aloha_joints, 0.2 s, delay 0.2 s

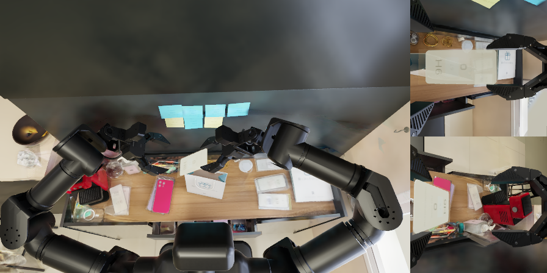R joints 37 -128 -61 -118 -96 35 40, 383 -6 403, 0 71 -71, 100 0 0, 73. L joints 61 111 92 -116 68 48 -64, 383 121 410, 0 -71 -71, -100 0 -1, 97. Camera 39 -24 1255, 46 1 -89, -1 -100 -2
[1.065, 1.942, 1.607, -2.018, 1.187, 0.840, -1.114, 0.90, 0.649, -2.225, -1.073, -2.056, -1.682, 0.604, 0.692, 0.68]

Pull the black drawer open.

[1.171, 1.850, 1.527, -2.130, 1.068, 0.800, -1.035, 0.90, 0.649, -2.225, -1.073, -2.056, -1.682, 0.604, 0.692, 0.61]
